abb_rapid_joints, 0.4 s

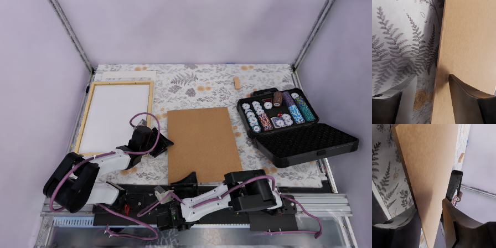R joints 100 117 70 -56 65 15, 93 6 75, 91 8 -41, 41 0 91, 27. L joints -29 76 20 13 6 -64, 250 116 35, 60 -44 -67, 29 -66 69, 44. Camera -176 8 954, 50 2 -86, 1 -100 -2
T_ROB_R: MoveAbsJ [100.3,116.7,70.4,-55.7,64.6,15.0], vmax, fine, tool0;
T_ROB_R: g_MoveTo 27.5;
T_ROB_L: MoveAbsJ [-28.6,75.8,20.1,12.9,6.2,-63.6], vmax, fine, tool0;
T_ROB_L: g_MoveTo 43.7;

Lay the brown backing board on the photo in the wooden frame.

T_ROB_R: MoveAbsJ [100.3,116.7,70.4,-55.6,64.8,15.0], vmax, fine, tool0;
T_ROB_R: g_MoveTo 26.0;
T_ROB_L: MoveAbsJ [-30.0,74.6,20.0,13.0,4.9,-63.1], vmax, fine, tool0;
T_ROB_L: g_MoveTo 43.5;
